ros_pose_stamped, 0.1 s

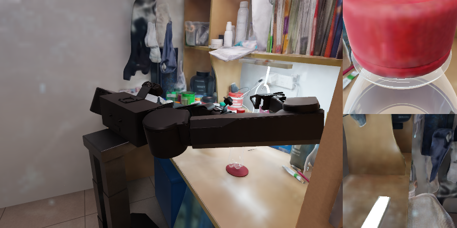R 684 -204 280, 44 90 -3, -90 44 -2, 90. L 463 -240 190, 5 -96 -27, -100 -5 -2, 64. Base. Camera -251 -631 540, 62 70 -34, 75 -66 0
right_pose: {position: {x: 0.6845, y: -0.2038, z: 0.2799}, orientation: {x: -0.385, y: 0.606, z: 0.364, w: 0.593}}
right_gripper: {position: 0.0904}
left_pose: {position: {x: 0.4629, y: -0.2405, z: 0.1904}, orientation: {x: 0.572, y: -0.554, z: 0.442, w: 0.413}}
left_gripper: {position: 0.0636}
base: {forward: 0.0000, left: 0.0000, turn_left: 0.000}

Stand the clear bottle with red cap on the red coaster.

right_pose: {position: {x: 0.6874, y: -0.2051, z: 0.2814}, orientation: {x: -0.385, y: 0.606, z: 0.363, w: 0.594}}
right_gripper: {position: 0.0907}
left_pose: {position: {x: 0.4650, y: -0.2449, z: 0.1826}, orientation: {x: 0.574, y: -0.554, z: 0.439, w: 0.413}}
left_gripper: {position: 0.0231}
